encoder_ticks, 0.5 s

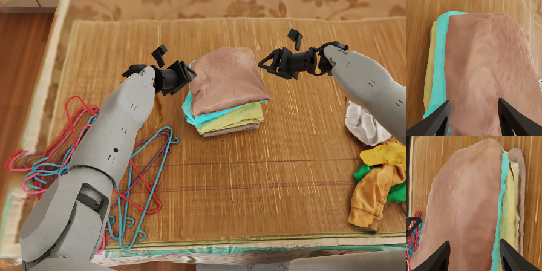R joints -35 -23 47 68 -99 -40 -15, 713 -12 159, 40 65 -65, 4 -71 -70, 50. L joints 31 42 -45 -68 101 42 0, 696 242 140, 45 -63 -64, 4 -70 71, 49. Torso joints -446. Base. Head 0 65. Camera 136 257 914, 41 -6 -91, -7 -100 3
1646,1784,2582,2818,925,1594,1874,50,2405,2524,1537,1277,3195,2531,2049,49,-446,0,0,2048,2048,2790

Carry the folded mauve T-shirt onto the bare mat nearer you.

1622,1800,2615,2774,922,1608,1897,50,2430,2507,1496,1310,3198,2518,2063,50,-446,0,0,2048,2048,2790
